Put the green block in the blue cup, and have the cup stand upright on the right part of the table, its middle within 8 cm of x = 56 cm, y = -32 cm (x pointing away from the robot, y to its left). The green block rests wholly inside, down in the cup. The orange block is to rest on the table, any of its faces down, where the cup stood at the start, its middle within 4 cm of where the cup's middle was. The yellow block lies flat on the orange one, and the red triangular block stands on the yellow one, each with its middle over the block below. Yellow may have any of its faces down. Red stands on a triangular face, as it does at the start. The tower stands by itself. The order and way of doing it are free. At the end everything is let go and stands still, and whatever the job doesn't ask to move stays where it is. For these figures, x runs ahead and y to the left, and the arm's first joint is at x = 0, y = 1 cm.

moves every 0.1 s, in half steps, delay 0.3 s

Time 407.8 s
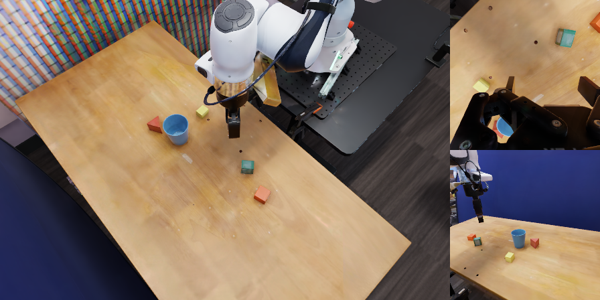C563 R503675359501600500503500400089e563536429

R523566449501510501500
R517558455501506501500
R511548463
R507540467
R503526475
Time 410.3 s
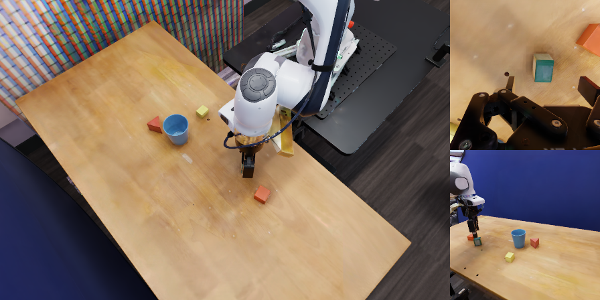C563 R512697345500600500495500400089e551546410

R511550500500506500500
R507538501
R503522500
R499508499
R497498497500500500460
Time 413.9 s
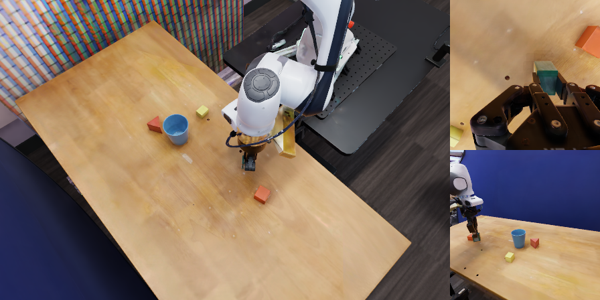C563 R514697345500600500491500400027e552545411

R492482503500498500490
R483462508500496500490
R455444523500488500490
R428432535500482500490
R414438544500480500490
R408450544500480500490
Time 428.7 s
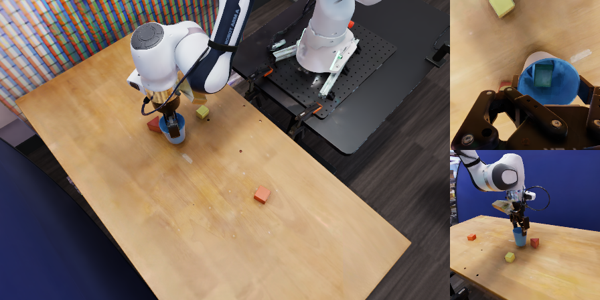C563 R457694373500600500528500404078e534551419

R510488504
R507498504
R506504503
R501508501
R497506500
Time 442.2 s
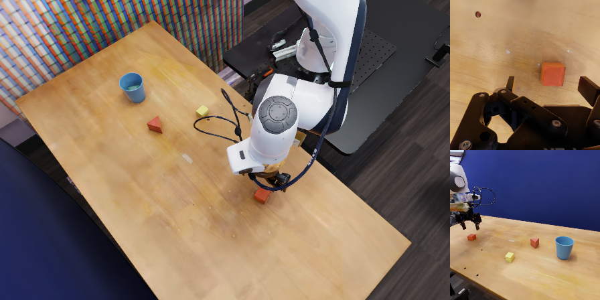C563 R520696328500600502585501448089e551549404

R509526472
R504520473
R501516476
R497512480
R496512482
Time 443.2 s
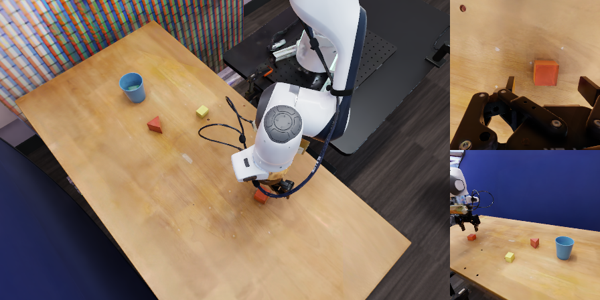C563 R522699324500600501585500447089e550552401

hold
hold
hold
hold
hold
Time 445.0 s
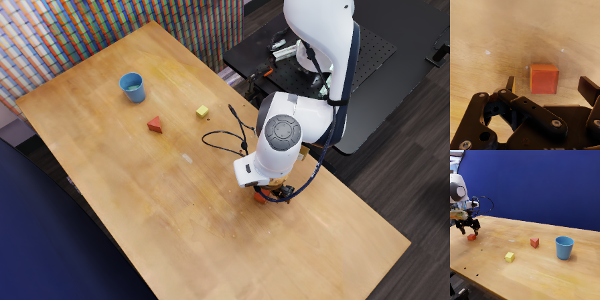C563 R524707324501600500585500447089e548555398

R490508496500500500460
R493508496500500500460
R496508499500500500460
R499506499500500500460
R501504499500500500460
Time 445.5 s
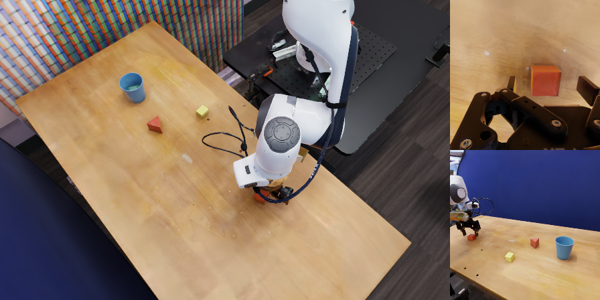C563 R523708323500600500584500446076e548557396

R501500499500500500460
R500498500500500500460
R500498500500500500463
R499498501500500500463
R501498501500500500463
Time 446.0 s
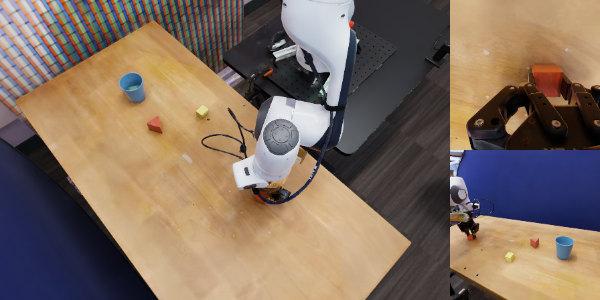C563 R523709323500600500584500446037e548557396

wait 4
R501470501
R499442501
R500444503
R504452507
R508468511
R513482516
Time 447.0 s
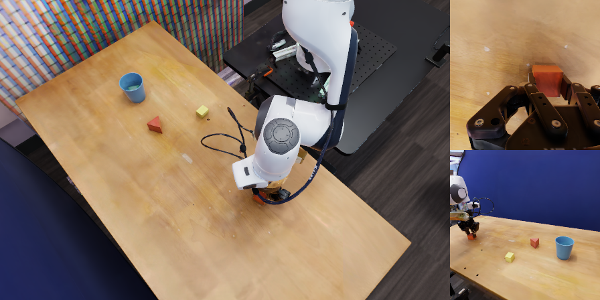C563 R522706322499600499584500446037e548556397

R514490517504500496490
R511492514
R507492510
R500494506
R497496503
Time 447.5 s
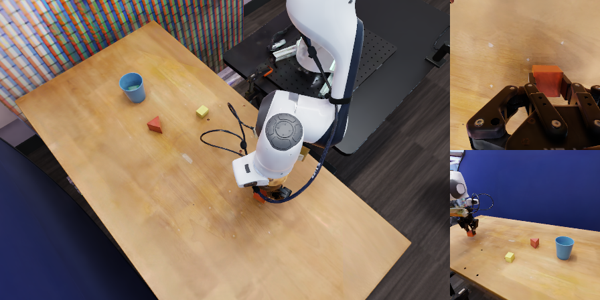C563 R523703322499600500584501446037e550554399

hold
hold
hold
hold
hold
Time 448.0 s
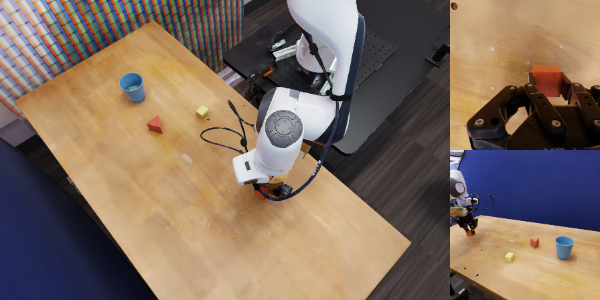C563 R523701323500600500584500446037e550553400

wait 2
R484490510
R470480521
R449476540
R432474554
R429478559
R429484562
R429488562
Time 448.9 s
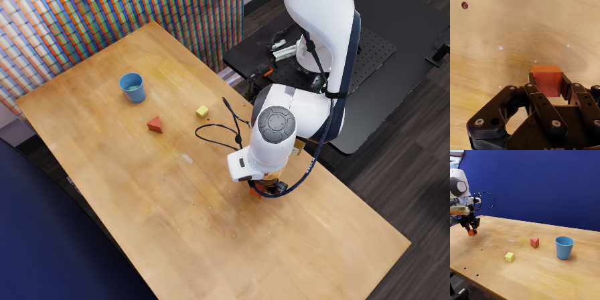C563 R517700327500600500584500446037e549552402

R429492562
R426494562
R425494564
R424494562
R424496562
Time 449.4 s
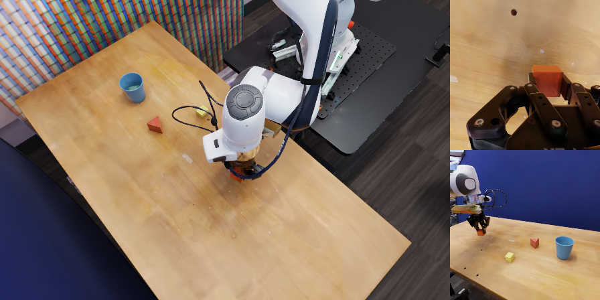C563 R503698338501600501584500446037e545550408

R422496561
R422496561
R421496559
R419496558
R418496557
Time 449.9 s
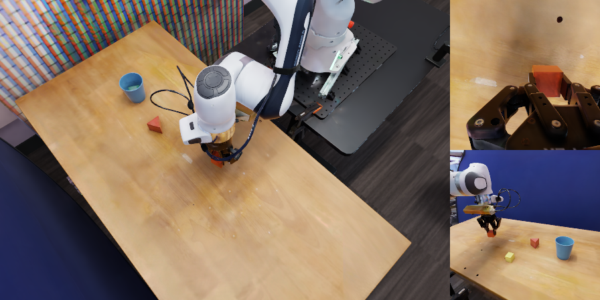C563 R489698350501600501584500446037e541550412

R417500555
R415504554
R415508551
R415518548
R421526542
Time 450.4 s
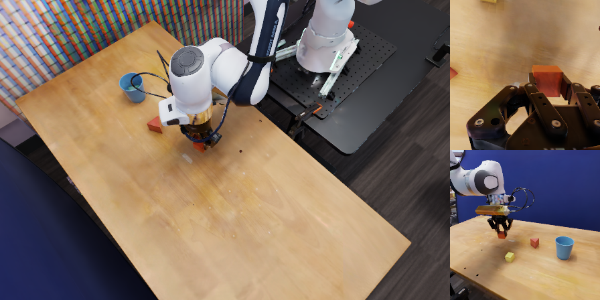C563 R476697362500600500584500446037e537550417

R429532537
R446530523
R456534513
R463536506
R467536504
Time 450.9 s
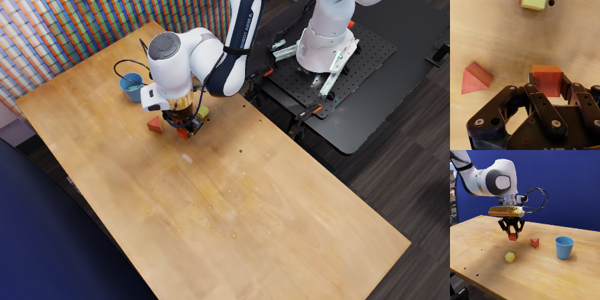C563 R464699372500600500584500446037e532552419

R467536504
R469532503
R472530500
R475530497
R476532496
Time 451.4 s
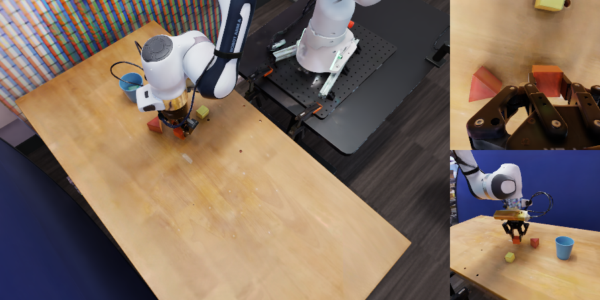C563 R462703374502600501584499446037e529555419

R476532496
R476528496
R476522496
R476516496
R476514496
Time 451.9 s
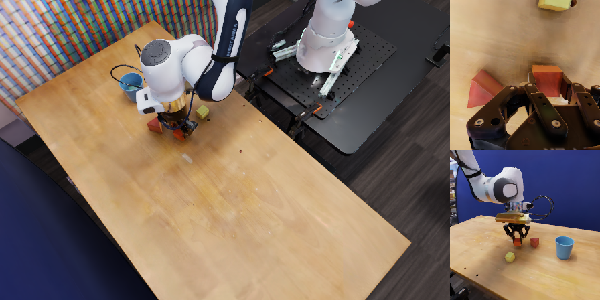C563 R461706374502600501584499446037e527557419

R482512496
R487510496
R494506497
hold
hold
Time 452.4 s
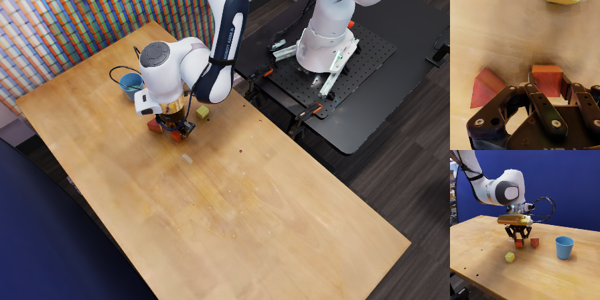C563 R459708374500600500584499446037e525558418

R503496500
R501496501
R501496501
R500496503
R500496503
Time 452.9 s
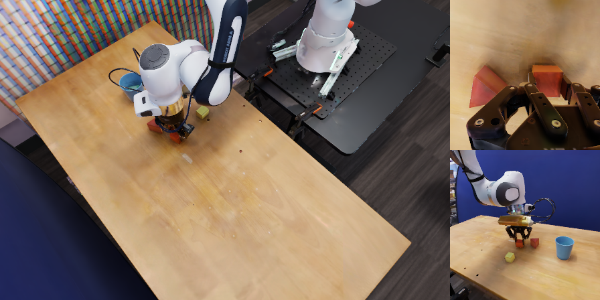C563 R458709373500600500584500447037e525559417

R501496501
R501496501
R501496501
R501496501500500500526
R501496501500500500526
R501496501500500500526
R503498503500500500519
R503498503500500500510
R504500501
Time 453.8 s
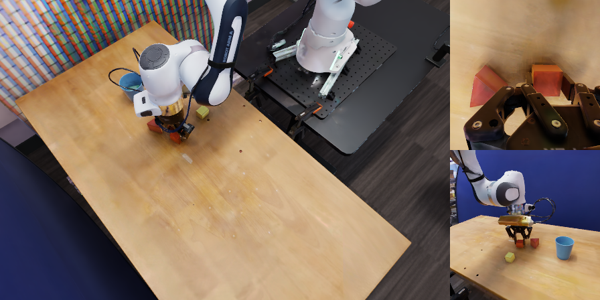C563 R458709373500600500585500447053e525559417

R506500503
R506500503
R506500503
hold
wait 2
R499484499
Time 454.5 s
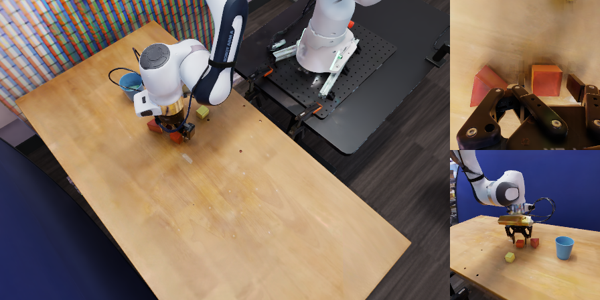C563 R458708374500600500585500447063e525559417

R499468499
R499450499
R501438501
R506450503
R508468503
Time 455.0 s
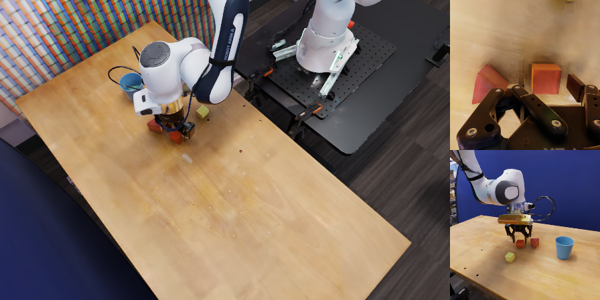C563 R458706373499600500585501447063e526557418

R510488501
R511500500500502494500
R508504500500502494500
R506502497
R501502496
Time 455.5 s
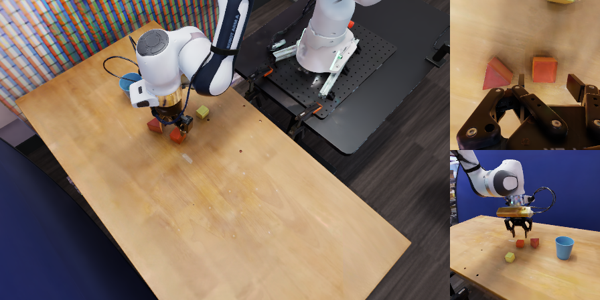C563 R458699374498600500585502447063e530554420

R499500496
R497500494
R497500494
R496500496
R496500496
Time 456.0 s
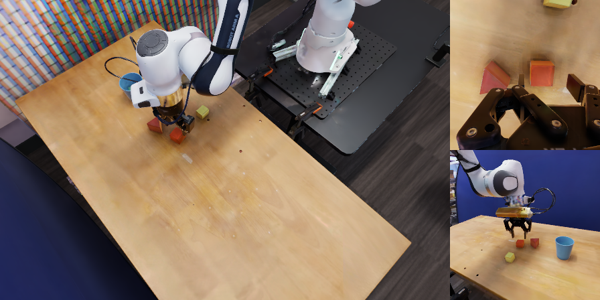C563 R459699374500600500584500446063e530554420

R497502497
hold
hold
hold
R513492516500502500525
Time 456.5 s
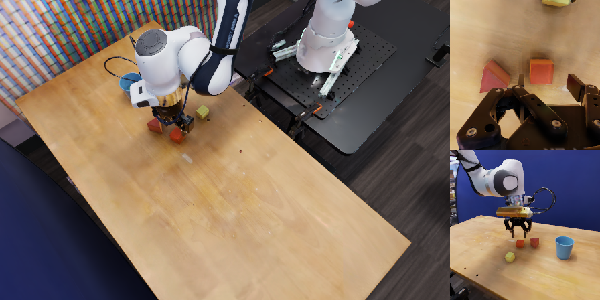C563 R458699374500600500584500446063e530553420

R525480531500506500525
R544478555500512500523
R561476575500516500513
R569474586500518503500
R554476568500514506500
R551482562500514506500
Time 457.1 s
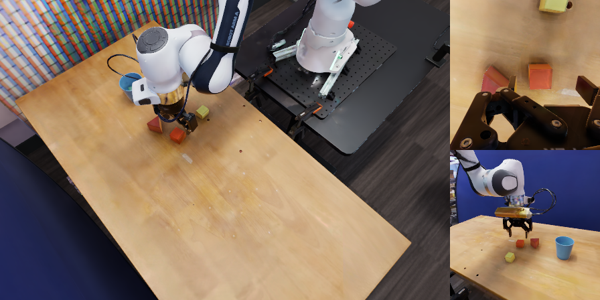C563 R462699378502600500582498443089e531552422

R548486554500514506500
R542490551500514506500
R538492547499512507500
R530492538499510507500
R524496533499508507500
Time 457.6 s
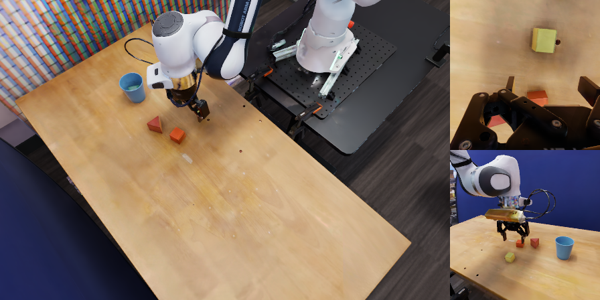C563 R470698388503600501577498437089e537547425

R518498527499506507500
R516500524497504506500
R514502523497504506500
R513502521497502506500
R511504520500502506500
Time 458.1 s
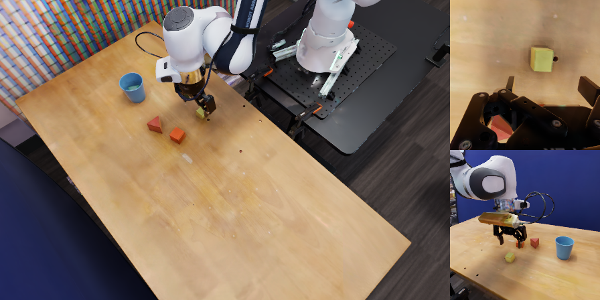C563 R475699393503600501575498434089e538545427

R510500516
R504498513
R501496510499500507500
R501496510499500507500
R501496510499500507500
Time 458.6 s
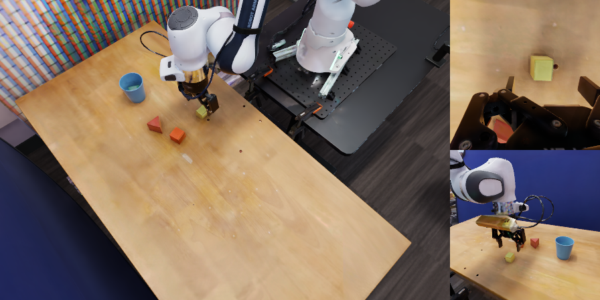C563 R476701394503600501574498433089e538545427

R501494510
R503494508
R503492506
R503492503
R500494500
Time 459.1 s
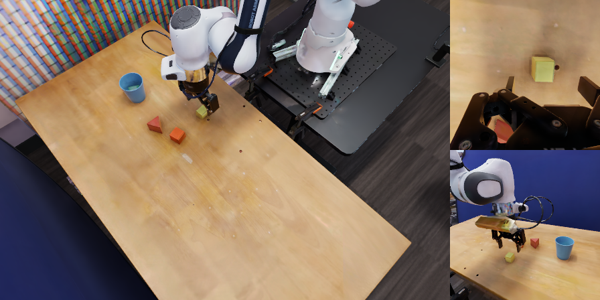C563 R476701395501600500574499433089e539545427

hold
hold
hold
hold
hold
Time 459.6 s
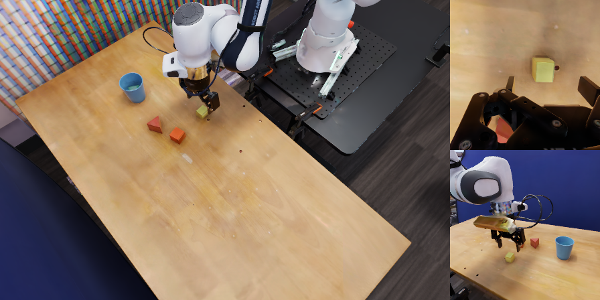C563 R477700396500600500574500433089e540544428

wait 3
R503520500
R506538497500504497500
R506554497
R504562496
R500552494500504500500
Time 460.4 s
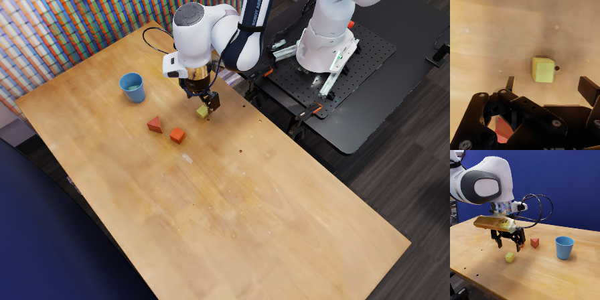C563 R477700396500600500575500433089e539545427

R494536494
R490520493
R487510493499504501460
R487506493499502501460
R489506494499502501460
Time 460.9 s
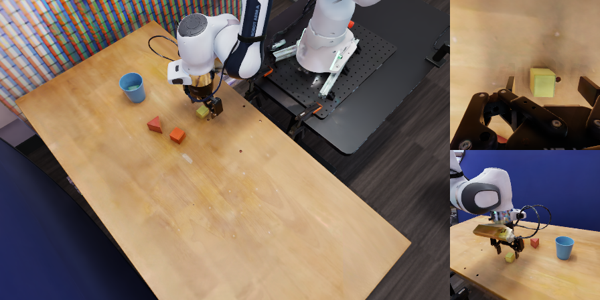C563 R479708396501600500574500432089e535548425

R492508494500502500460
R494508497500502500460
R497506497500502500460
R499504499500500500460
R500500500500500500463
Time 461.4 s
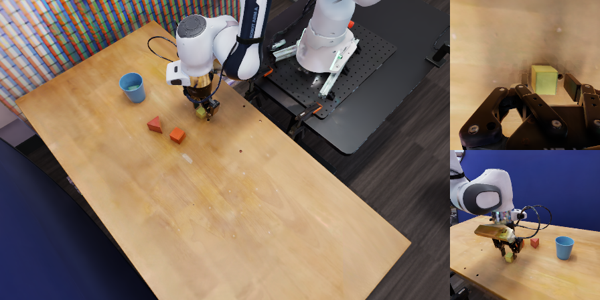C563 R477708396500600500573500432047e534549425

R503500500500500500469
R503500500500500500469
R503500500500500500469
hold
hold
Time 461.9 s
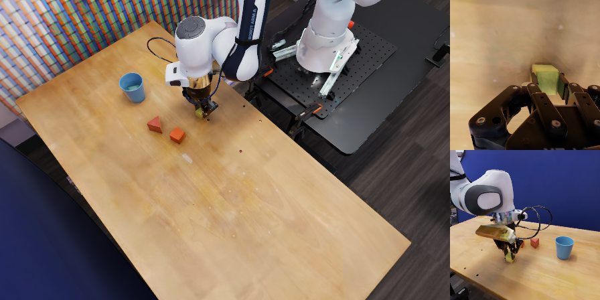C563 R477709395500600500573500431031e534549425

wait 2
R504472501
R504444501
R504444501
R506450503501500499470
R511462506500500497470
R514474506501500496470
R514480506
R513482507
R510482504
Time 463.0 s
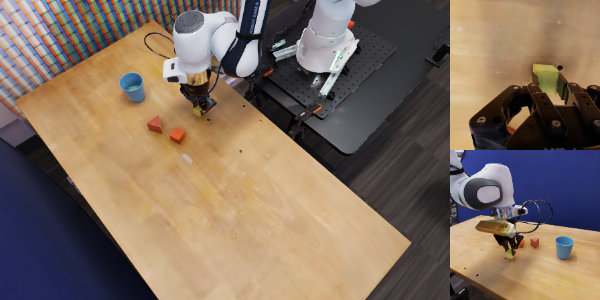C563 R476704395499600500573501432030e537547426

R506484503
R504490501
R503496500
hold
R499504499
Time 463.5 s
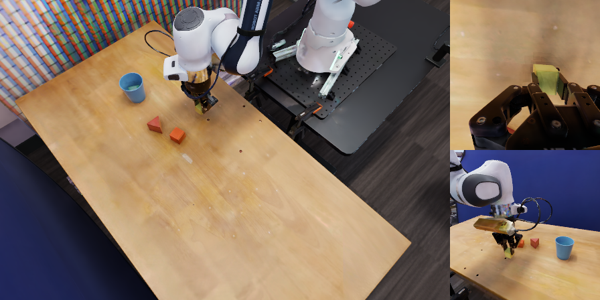C563 R477701396500600501573500432030e539546427

R499504499
R496504499
R497504500
R497504500
R497504500
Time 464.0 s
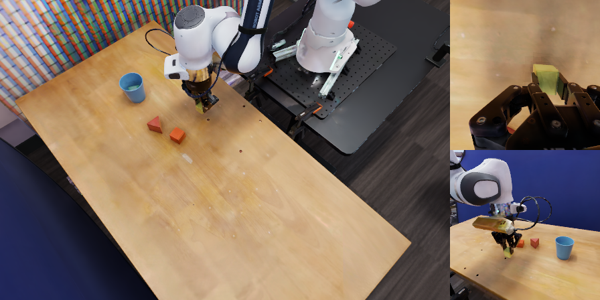C563 R478701396501600500573500431030e539545427

R496504499
R497504497
R484488484
R473472470
R455464452
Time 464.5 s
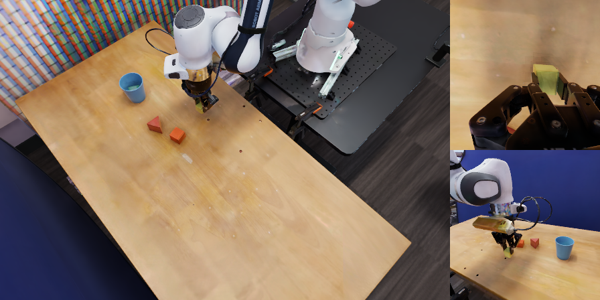C563 R478701396501600500573500431030e539545427

R442460436
R436460428
R453474442
R453488439
R451500439
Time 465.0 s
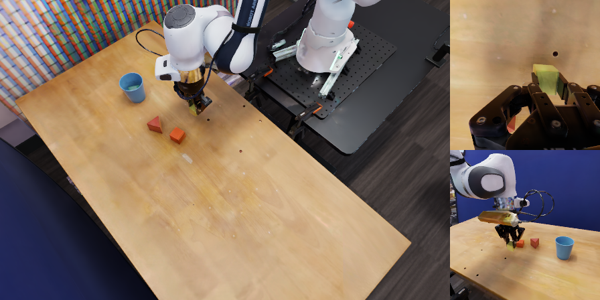C563 R471695389500600500574499433030e539545426

R448504436
R456506448
R463520458
R470530467
R476534473
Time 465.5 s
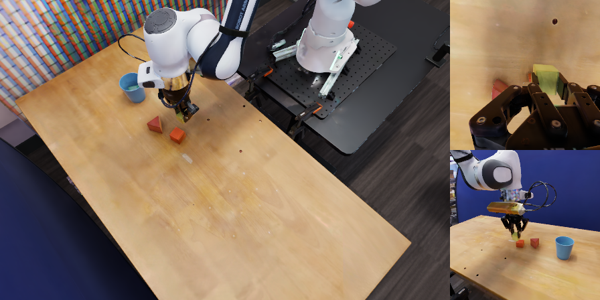C563 R463692379500600499574499433030e537548424

R479534476
R480528477
R483524483
R487524487
R492524492
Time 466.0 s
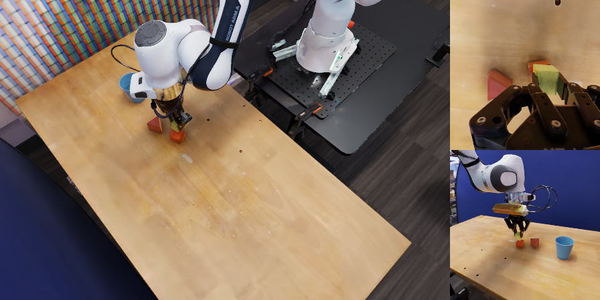C563 R459696375502600499574498433030e532552421

R493524493
R492520494501504504490
R490516493503504506490
R489510492503504506490
R490508493503504506490
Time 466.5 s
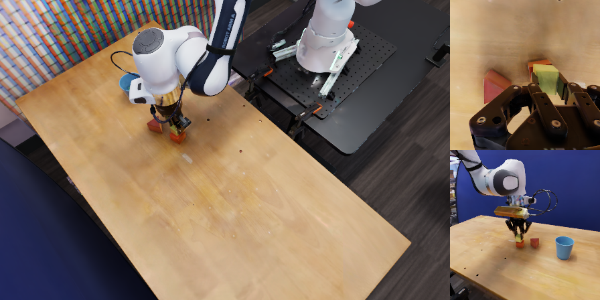C563 R459700374503600499574497433030e530554419

R487506493503504506490
R489506494503504506490
R489506497
R492504500
R494504503
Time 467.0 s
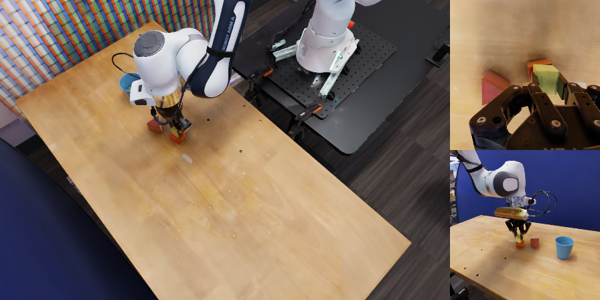C563 R459700373502600499573498432030e529554419

R496500504
R499500504
hold
hold
hold
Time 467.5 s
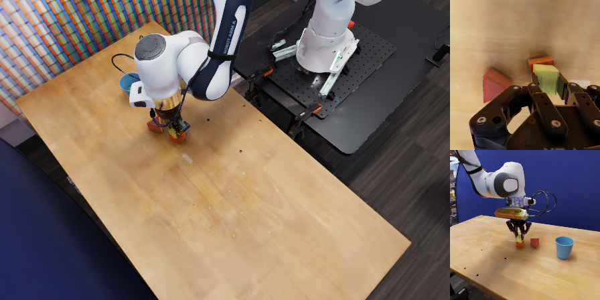C563 R458701373500600500573500431030e529555418

hold
R503500500499500499524
R503500500499500499524
R503500500499500499524
R503500500499500499516
R501500499499500499507
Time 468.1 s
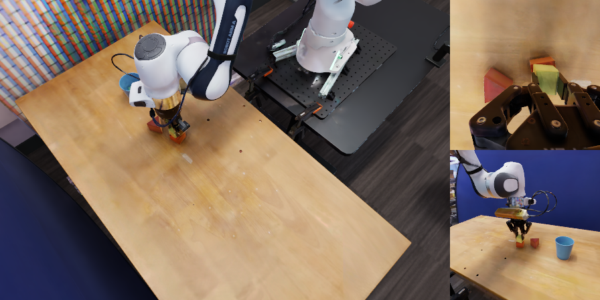C563 R457701373500600500573500431038e529555418

R501498499
R500498500
R501498499
R501498499
hold
hold
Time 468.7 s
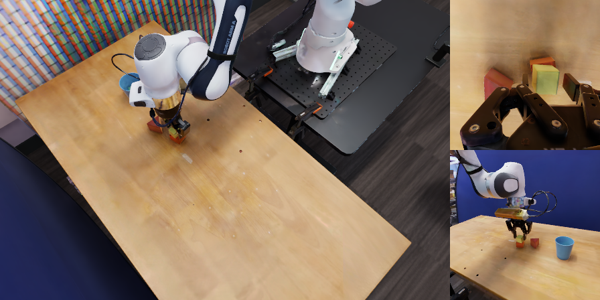C563 R457701373500600500573500431054e529555418

hold
R501484499
R500468500
R501448501
R503432503
R507440504
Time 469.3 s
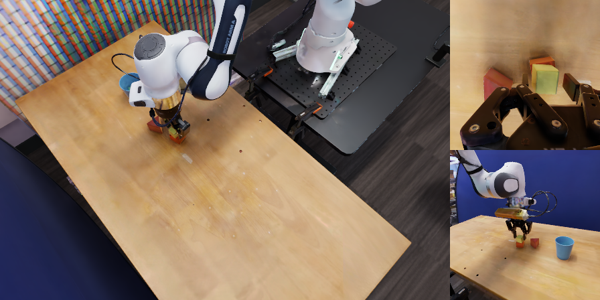C563 R457701373500600500572500431054e530554418

R510456504
R511474506
R513488507
R513494507
R511494506
